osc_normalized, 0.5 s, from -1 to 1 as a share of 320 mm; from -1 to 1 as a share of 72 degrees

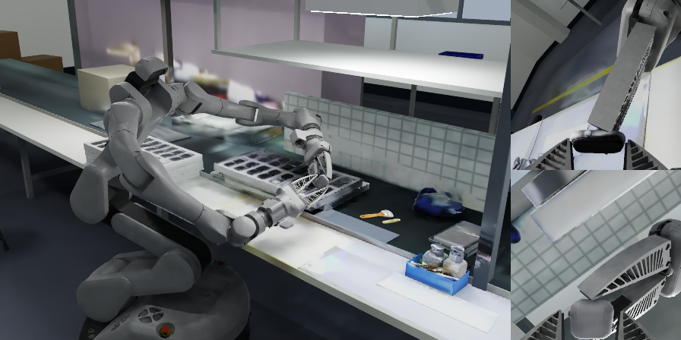R 615 -13 170, 48 85 20, -75 28 60, 44. L 622 17 174, 39 -84 -37, -62 6 -78, 43. Camera 974 -1606 810, -32 88 -34, 94 34 0

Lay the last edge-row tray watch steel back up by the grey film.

[0.005, -0.002, 0.007, 0.004, -0.001, -0.004, 0.56, -0.001, 0.001, -0.003, 0.001, 0.001, 0.000, 0.36]
